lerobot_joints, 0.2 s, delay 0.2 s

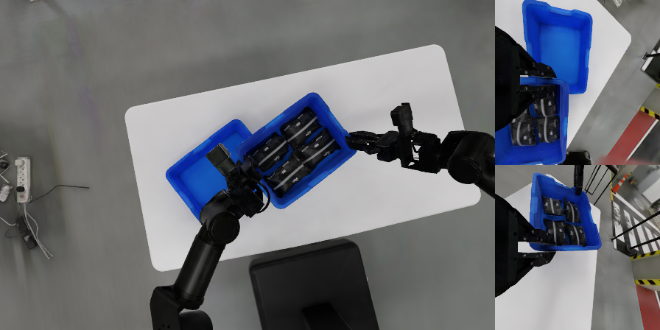R joints -68 -51 78 -87 -103 40 -7, 548 -134 180, 39 51 -77, 39 -85 -37, 17. L joints -47 44 -49 -94 129 25 70, 545 205 184, 40 -6 -92, 41 -88 23, 18. Camera 459 209 1233, 7 -1 -100, -21 -98 0
{"right_j1.pos": -67.6, "right_j2.pos": -51.2, "right_j3.pos": 77.6, "right_j4.pos": -86.8, "right_j5.pos": -102.5, "right_j6.pos": 40.0, "right_j7.pos": -7.4, "right_grip.pos": 17, "left_j1.pos": -47.3, "left_j2.pos": 43.9, "left_j3.pos": -49.0, "left_j4.pos": -93.5, "left_j5.pos": 129.0, "left_j6.pos": 25.2, "left_j7.pos": 70.3, "left_grip.pos": 17}

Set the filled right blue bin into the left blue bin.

{"right_j1.pos": -67.1, "right_j2.pos": -45.8, "right_j3.pos": 77.0, "right_j4.pos": -87.7, "right_j5.pos": -105.9, "right_j6.pos": 38.3, "right_j7.pos": -14.5, "right_grip.pos": 0, "left_j1.pos": -46.5, "left_j2.pos": 50.3, "left_j3.pos": -47.4, "left_j4.pos": -91.8, "left_j5.pos": 130.4, "left_j6.pos": 29.6, "left_j7.pos": 65.5, "left_grip.pos": 0}
